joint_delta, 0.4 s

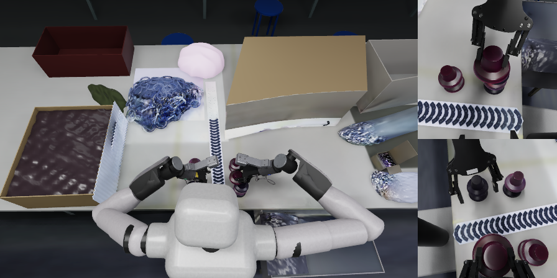R joints 68 81 -77 -125 48 35 46, 315 -129 208, 10 60 -80, 99 -16 0, 38. L joints -29 44 44 -129 -19 66 -46, 303 2 169, 11 -60 -80, -98 -19 1, 70. Camera -87 19 1252, 49 -1 -87, 2 -100 2

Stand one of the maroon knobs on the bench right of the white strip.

R493580490564456383598483 L382463637525283515735500
